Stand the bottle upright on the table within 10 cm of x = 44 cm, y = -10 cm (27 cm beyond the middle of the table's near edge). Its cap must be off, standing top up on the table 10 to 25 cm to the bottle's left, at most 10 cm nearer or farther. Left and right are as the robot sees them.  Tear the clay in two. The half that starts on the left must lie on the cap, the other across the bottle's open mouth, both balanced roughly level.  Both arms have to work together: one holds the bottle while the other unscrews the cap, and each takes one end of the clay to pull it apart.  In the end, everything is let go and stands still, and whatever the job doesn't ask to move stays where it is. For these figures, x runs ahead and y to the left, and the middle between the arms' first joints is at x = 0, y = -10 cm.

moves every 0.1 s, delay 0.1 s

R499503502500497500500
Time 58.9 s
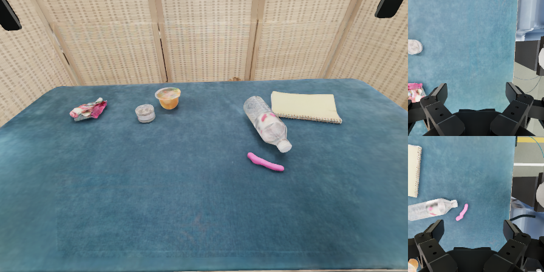C542 R563516311500600501498501400085e563435192 L437517313501600502499502400085e436435193

R499505504500493500500
R497513510500487500500
R497518514500483500500
R496522517500482500500
R496522517500481500500
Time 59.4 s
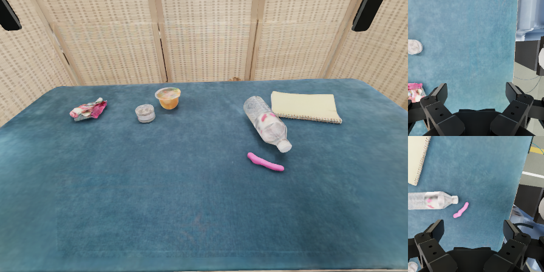C542 R561522316500600501520501402085e565432198 L437517313501600502499502400085e436435193

R496522517500481500500
R496522518500482500500
R496522518500482500500
R495522518500481500500
R495522518500481500500
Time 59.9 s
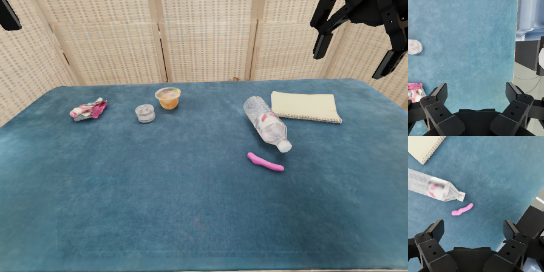C542 R559534324500600501553501416085e567428212 L437517313501600502499502400085e436435193

R496522518500482500500
R496522518500481500500
R496522518500481500500
R495522518500482500500
R495522518500482500500
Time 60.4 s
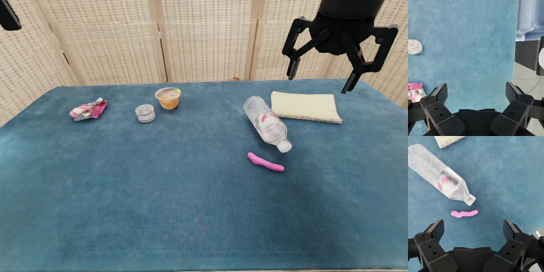C542 R556546333500600501580501440085e566426229 L437517313501600502499502400085e436435193

R494522518500481500500
R495522518499481500500
R495522518499482500500
R495522519500482500500
R494522518500481501500
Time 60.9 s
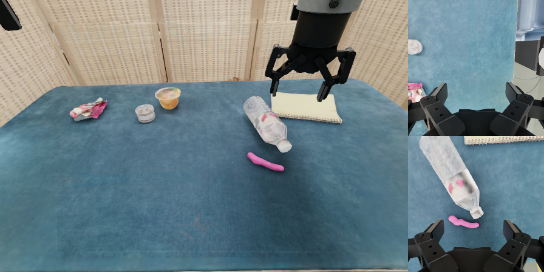C542 R553557342501600500596499473085e562428245 L437517313501600502499502400085e436435193

R495521517500482501500
R498512511500490500500
R498510509500491500500
R496510508500489500500
R497513510500490500500
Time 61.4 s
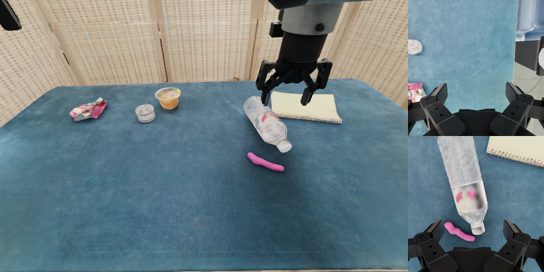C542 R551565349500600500600500499085e558431256 L437517313501600502499502400085e436435193

R498510507500493500500
R499505505500494501500
R499504505500494501500
R499507505500494500500
R498508506500494500500
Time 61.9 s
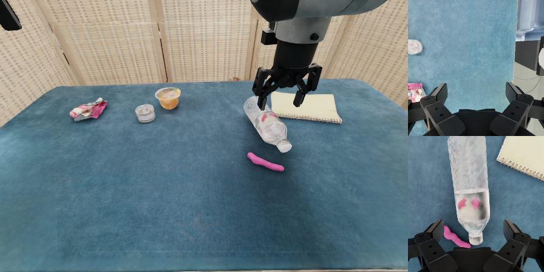C542 R550569352500600500599500513085e557433261 L437517313501600502499502400085e436435193

R498506505500494500500
R500504504500496500500
R500503503500498500500
R500502502
R500501501
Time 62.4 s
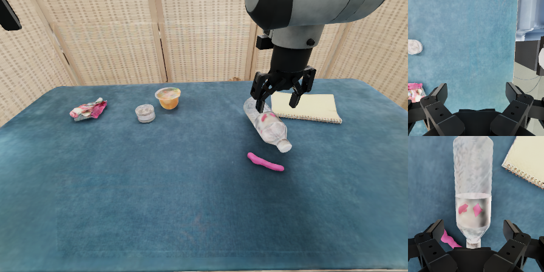C542 R550572353500600500598500520085e556434264 L437517313501600502499502400085e436435193

R500501501
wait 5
R500505501
R499510503
R499520504
R498522503500499500500
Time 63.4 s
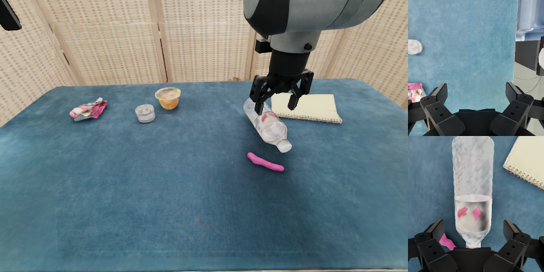C542 R549575354500600500598500520085e556436266 L437517313501600502499502400085e436435193

R499518502
R499512502
R500510501
R500511500
R500510500
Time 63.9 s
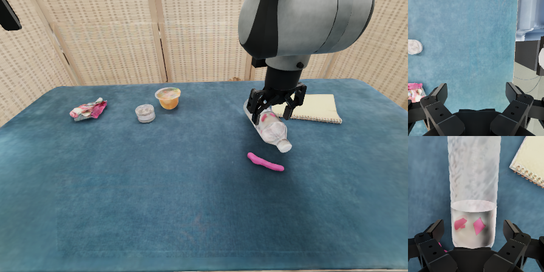C542 R549584355500600500598500521085e554439273 L437517313501600502499502400085e436435193

R500505501
R500504501
R500506500
R500508500
R500506500
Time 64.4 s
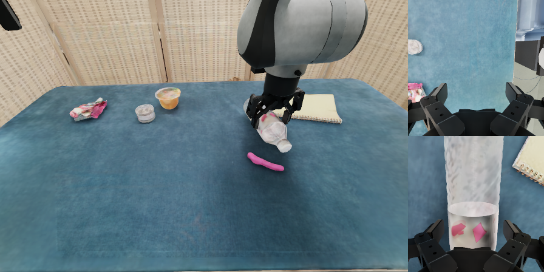C542 R549588355500600500598500521085e554441275 L437517313501600502499502400085e436435193

R500502501500500500460
R499500500500500500460
R500500500500500500460
R500500499500500500460
R500501499499500500460
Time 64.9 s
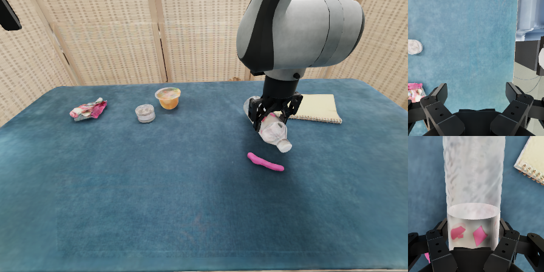C542 R549588355500600500598500521065e553442276 L437517313501600502499502400085e436435193

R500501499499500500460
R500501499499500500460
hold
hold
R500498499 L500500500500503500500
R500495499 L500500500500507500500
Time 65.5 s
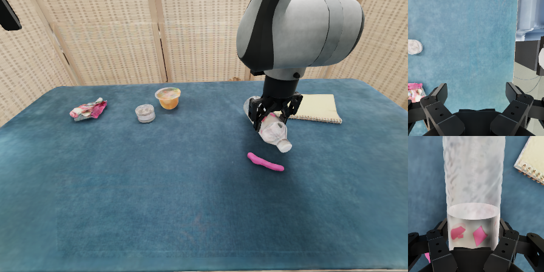C542 R549588355500600500598500521065e554442276 L437517313501600502498502400085e436435193

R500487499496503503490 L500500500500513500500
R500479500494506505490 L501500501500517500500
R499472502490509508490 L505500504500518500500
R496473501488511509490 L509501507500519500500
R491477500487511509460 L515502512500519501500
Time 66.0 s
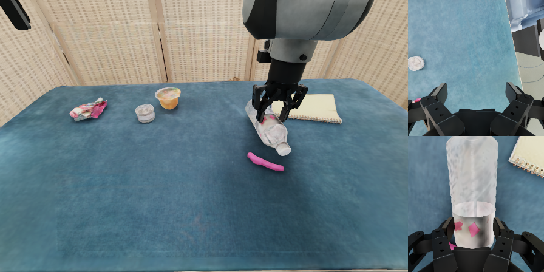C542 R548580354491599488599510509051e556440273 L439517314502600502471502404085e433434194

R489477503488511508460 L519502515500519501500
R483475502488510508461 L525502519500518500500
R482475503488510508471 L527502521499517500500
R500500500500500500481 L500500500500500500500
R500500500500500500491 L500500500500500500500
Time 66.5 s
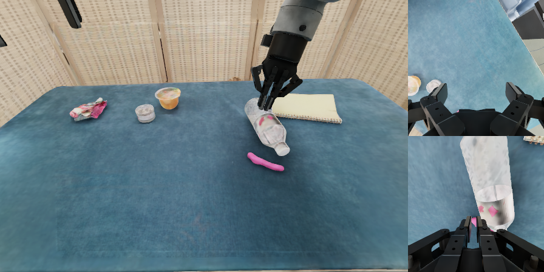C542 R542569355474592472596524489005e559441275 L449518321501600501444502417085e431430204

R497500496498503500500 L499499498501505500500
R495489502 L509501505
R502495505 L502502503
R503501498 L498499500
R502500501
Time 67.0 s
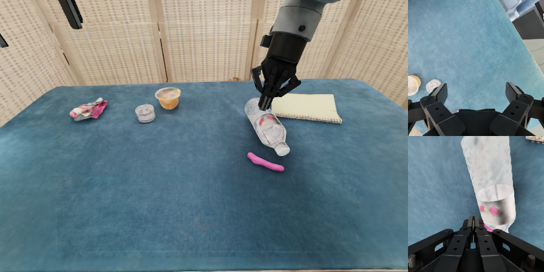C542 R541569354473592471596524488001e559441275 L449518321501600502443502418085e431430204

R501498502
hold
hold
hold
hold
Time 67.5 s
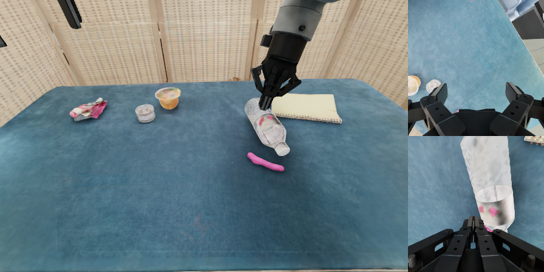C542 R542569354474592471596524488001e559440275 L449518321501600501442502418085e431431204

hold
R502500499503499498540
R504500499505497497540
R506500499510494493540
R509501499512492491540
R511501498514491490540
